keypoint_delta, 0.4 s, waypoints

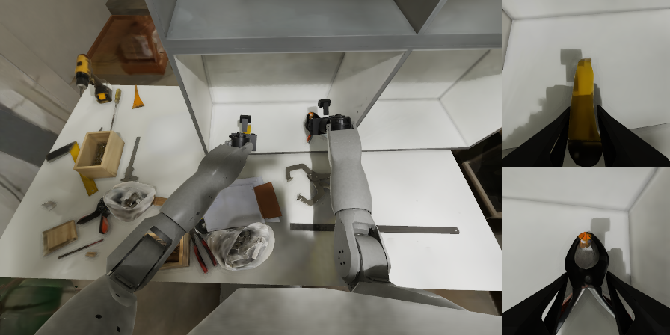R 293 730 603, -10 74 66, 99 -1 16, 62. L -24 741 527, 7 76 64, 100 0 -10, 40. Base. Head 0 62. Camera 797, 0 88 47, 100 0 0

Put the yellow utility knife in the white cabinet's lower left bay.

R494506517540499508460500494 L503504536463498507543498498 B500500500
